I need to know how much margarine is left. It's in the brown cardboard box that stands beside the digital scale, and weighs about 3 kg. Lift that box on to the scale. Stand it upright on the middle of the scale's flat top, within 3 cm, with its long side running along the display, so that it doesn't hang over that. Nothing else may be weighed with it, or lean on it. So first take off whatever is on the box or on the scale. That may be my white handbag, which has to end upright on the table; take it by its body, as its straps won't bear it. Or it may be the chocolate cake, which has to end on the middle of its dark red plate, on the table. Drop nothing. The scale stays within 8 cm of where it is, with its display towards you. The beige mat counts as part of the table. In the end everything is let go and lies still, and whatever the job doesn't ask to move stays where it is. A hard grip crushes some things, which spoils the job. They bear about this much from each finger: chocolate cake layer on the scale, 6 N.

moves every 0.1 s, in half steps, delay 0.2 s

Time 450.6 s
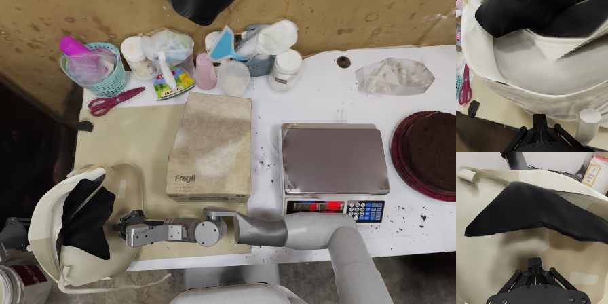C572 R428690263403523505500477597000e572688260 L384695268560563549529540413000e388617178

R472498470498494506500e478502502 L520518496506508496500
R478490476498496506500 L524510500504508496500
R480484479500496506500 L528506504504508496500
R485486481500496506500 L533506506506508494500
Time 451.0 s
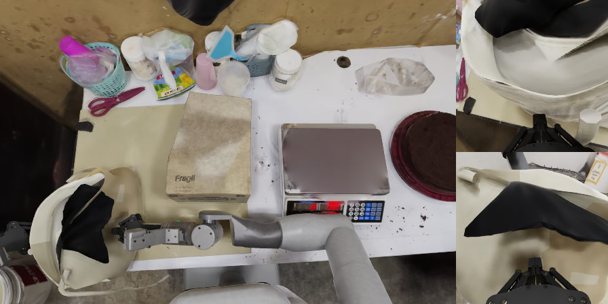C572 R426695261403523505499478597000e571689259 L382700266560563549529540413000e387618180

R487486481500496506500 L533506506504510494500
R487484481498496506500 L535504507504510494500
R489488481498496506500 L535504505504510494500
R489490481498496506500 L534506503504510494500
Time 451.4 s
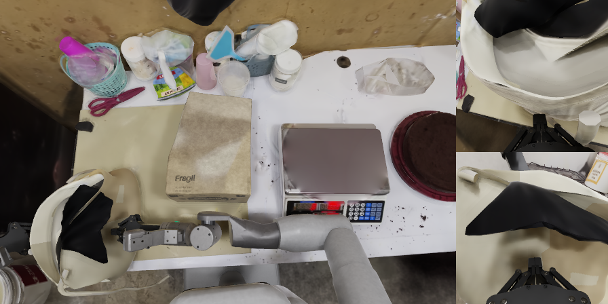C572 R425696261403523505500477597000e570689259 L381702266560563550530541414000e387619180

R489492481500496506500 L534506503504510496500
R489494481500496504500 L532506504504510496500
R490496481 L530506504504510494500e496518500
R490494481498496504500 L528504504504510494500e494520502
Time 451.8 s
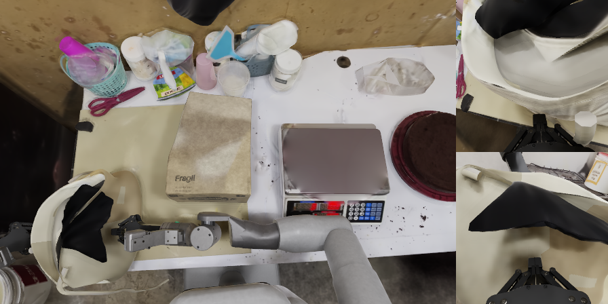C572 R425697261403522505500477597000e570690258 L381703266559563550530541414000e386620181

R492500481498496504500 L522506500502510496500
R494506480498496504500 L518508499502510496500
R494508480 L512506499502508496500
R497506484 L508500501504506496500
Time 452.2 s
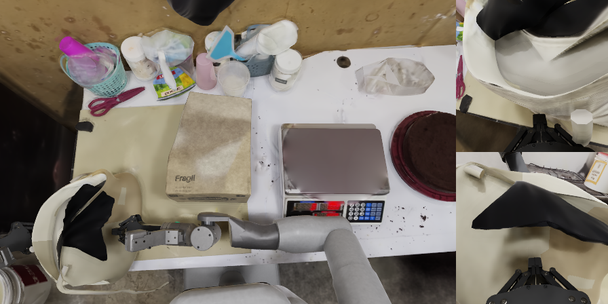C572 R425699261402521505500477597000e570690258 L381705266561562550529541413000e386622181

R497504486 L502496502504506498500
R499506486 L498496502
R511504485 L486494503
R521500488 L476492504
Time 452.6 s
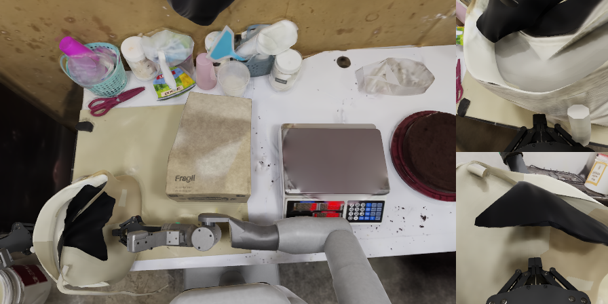C572 R425700260402520505500477597000e571690257 L381706265563561548527541413000e385623183

R526496494 L468494504
R524496496 L470494502
R520494498 L476492502500498502500
R518492499 L478490502498496504500
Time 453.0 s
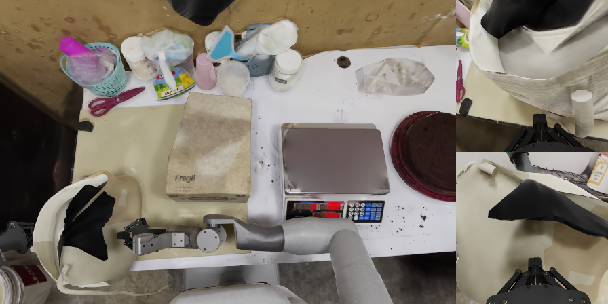C572 R428700259402520503499477597000e574690257 L377705266565560548526541413000e384625185

R516490499 L480488502498496506500
R514492499 L480488498500496506500
R512492501 L484490499
R512492499 L486492501500496504500
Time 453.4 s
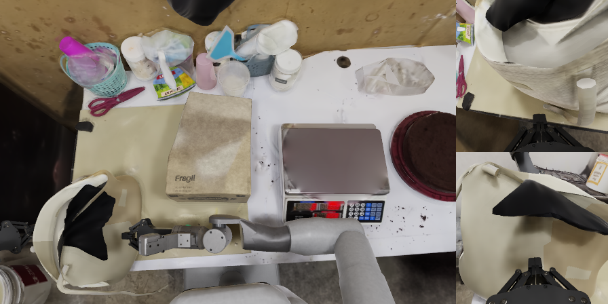C572 R432698259402520503499478597000e578690257 L374703266562562548527541413000e384625185

R510492501 L484490501
R508492501 L486490501
R508494501 L486490501500498504500
R508494499 L488492501
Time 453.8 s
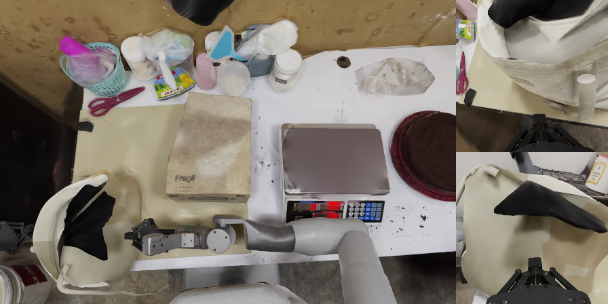C572 R434697259402520503499478597000e580689257 L372702266561563549527541413000e384624185

R508494499 L488492501502498504500
R506494500 L488492501
R506496502 L488492501500498504500
R506496502 L490492501
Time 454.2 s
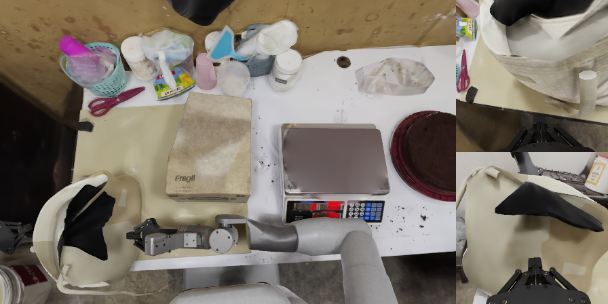C572 R436696259402520503499478597000e581689257 L371702266560564549527542413000e384624184

R506496500 L490492501
R504494500 L490494501500498502500
R504494500 L488492501
R506494502 L488492501500496504500
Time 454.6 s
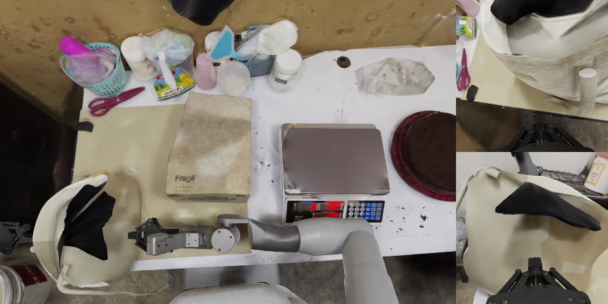C572 R437696259402520503499478597000e582688257 L370701266559564549527541413000e384624184

R506496500 L488492501
R506496502 L492492501
R504496500 L492494501
R504496500 L490494501
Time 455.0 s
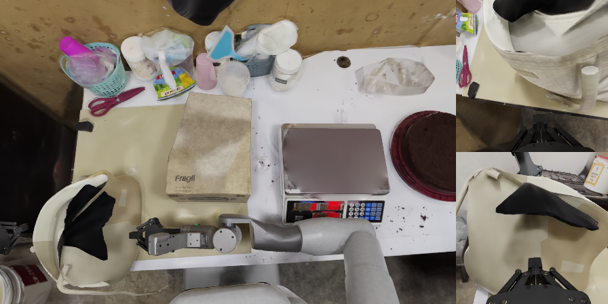C572 R438695259402520503499478597000e583688257 L369700266557565549527542413000e385623183

R502496500 L490494501
L494494500
L494496500
L494496500
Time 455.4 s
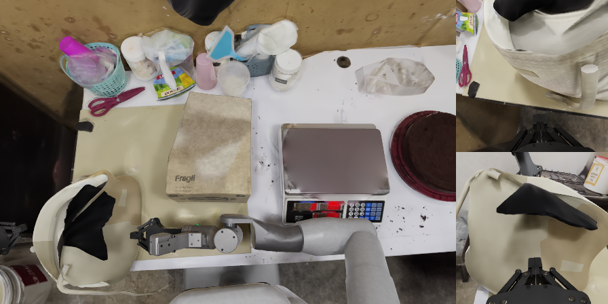C572 R438695259402520503499478597000e584688257 L369700266557566549528541413000e385623183

L494496502
L496496502
hold
hold
hold
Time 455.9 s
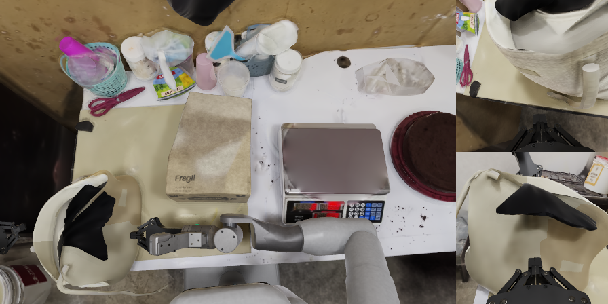C572 R438694259402520503499478597000e584687257 L368699266557565550528542414000e385623183

R506498504502498500500e506494506
R521492514510492499500e523478516
R544484531520486500500e544454529
R568474549530482500500e565428537
R591464559540476495500e581404538
R611454562547472490500e590386529
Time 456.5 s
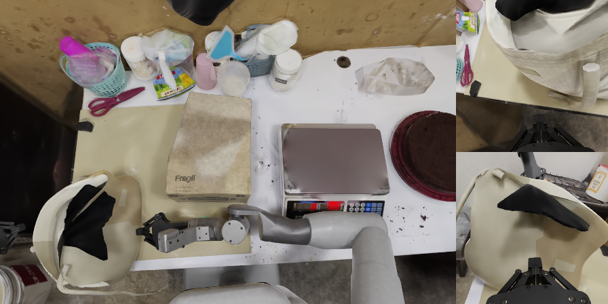C572 R444692262402519497491469595000e591681260 L368699266557565550528542414000e385623183

R629442562553472488500e597372511
R645436561559472483500e599366488
R657436554562472477500e593370463
R662436548562474473500e588382441
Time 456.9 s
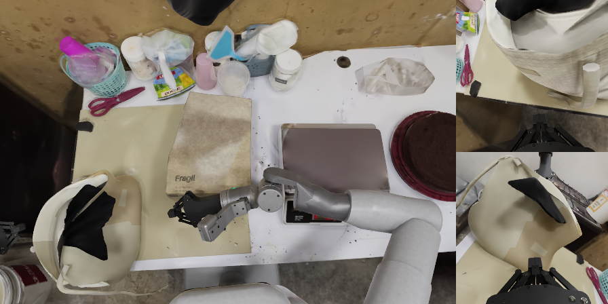C572 R468682272406529484469442576000e608659264 L368699266557565550528542414000e385623183

R660438542560480471500e576400424
R653444536556486470500e564422415
R639452530550490472500e552444414
R616458523542492477500e538464423
